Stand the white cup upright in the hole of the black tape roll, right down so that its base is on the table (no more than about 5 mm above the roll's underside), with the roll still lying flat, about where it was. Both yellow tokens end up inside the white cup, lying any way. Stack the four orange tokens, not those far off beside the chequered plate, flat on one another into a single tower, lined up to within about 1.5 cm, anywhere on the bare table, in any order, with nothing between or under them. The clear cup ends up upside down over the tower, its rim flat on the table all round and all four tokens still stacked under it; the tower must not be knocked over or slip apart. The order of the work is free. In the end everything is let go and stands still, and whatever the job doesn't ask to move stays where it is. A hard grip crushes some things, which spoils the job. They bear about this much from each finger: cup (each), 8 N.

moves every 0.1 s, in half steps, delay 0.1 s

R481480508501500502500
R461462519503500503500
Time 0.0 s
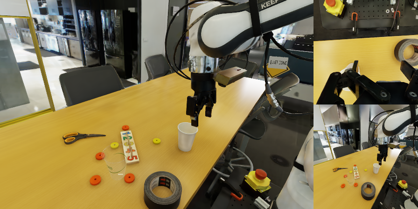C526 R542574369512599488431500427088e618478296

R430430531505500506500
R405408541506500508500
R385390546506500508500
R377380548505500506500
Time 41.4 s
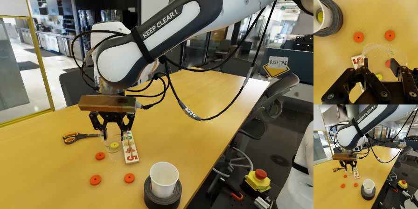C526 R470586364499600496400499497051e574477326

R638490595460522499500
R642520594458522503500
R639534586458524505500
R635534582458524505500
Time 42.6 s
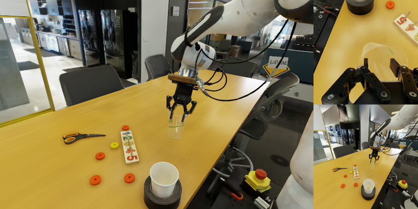C526 R530597410476580446410502543051e581483349

R509538547440498530500
R499532547437496533500
R499530547436496536500
R500530548438496537500
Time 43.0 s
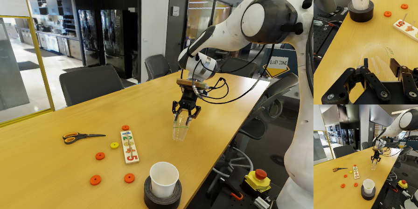C526 R533603414466558426410504544051e579497368

R499526544444496535500
R500522541448496534500
R499514537457496529500
R498506535464498526500
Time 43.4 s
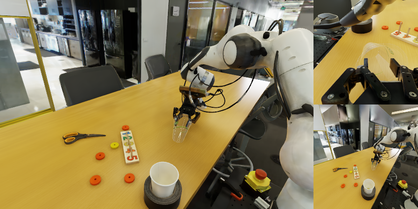C526 R534610418461531413410504543051e580517384

R497506531478498520500
R496508527486500514500
R495506519495500509500
R494502515498500507500
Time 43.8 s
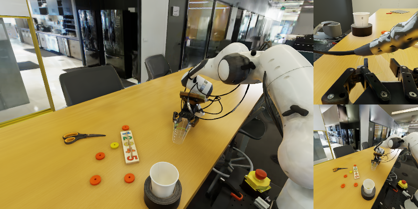C526 R535615420460522411409503542051e581529390

R494494512
R496492511502500506500
R498490510
R498488507
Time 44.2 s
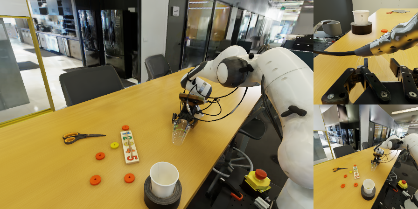C526 R534616420460522411409503541051e581531390

R498490507
R498490507
R498490507
R498490507
R498490507
R502492506
R504494505
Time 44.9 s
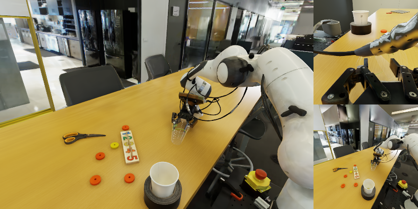C526 R533615421460522411409501541051e582531391

R504496502
R504498499
hold
R499500496
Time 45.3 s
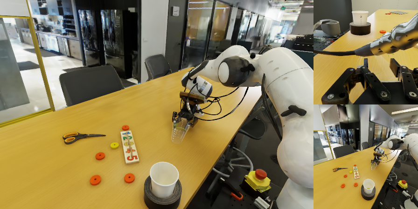C526 R534615422459522412409500542051e582531391

R499500496
R500500497
hold
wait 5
R500500500499500498477
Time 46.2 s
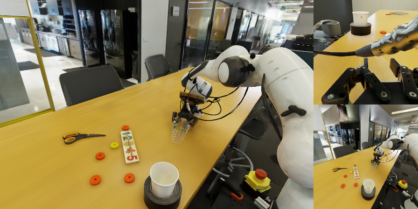C526 R534615421459521411409500542051e582531391

R500500500499500498477
R500500500499500498480
R500500500502500499490
hold
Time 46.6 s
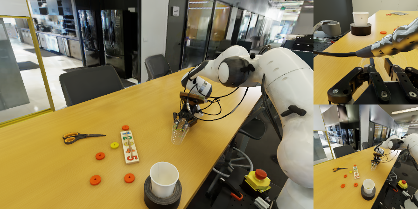C526 R534615421460521411409500541028e582532391

R500500500500500500500
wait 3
R510492522
R519484546
R526462564509502495500
R530446573518502491500
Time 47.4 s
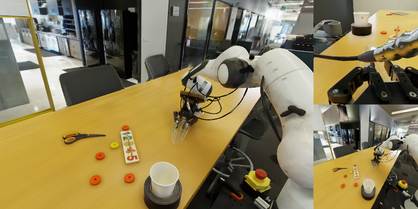C526 R536613425460523411409499541028e583532391

R523422554530504483500
R511402530542502479500
R502396509551502474500
R494398492556504471500
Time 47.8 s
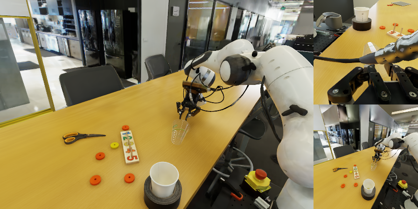C526 R539604433462537415408499540028e583526389

R495416478557504472500
R499436470556506473500
R505456465551508477500
R508470465546508478500
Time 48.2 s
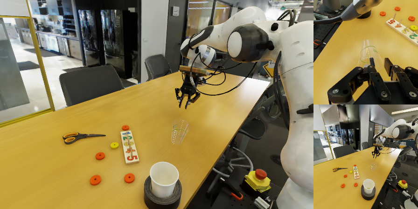C526 R537590436471568432408500538028e580503374

R511482466537508483500
R509488467530508486500
R509498470519508492500
R507504474511508494500
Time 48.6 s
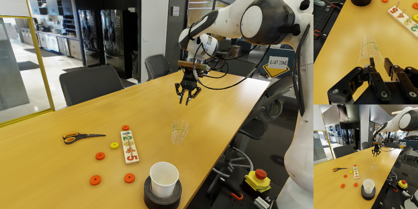C526 R537586434476580445408500539028e580492363

R507508479506506498500
R506510485503506497500
R504508486503506497500
R503506488503506497500
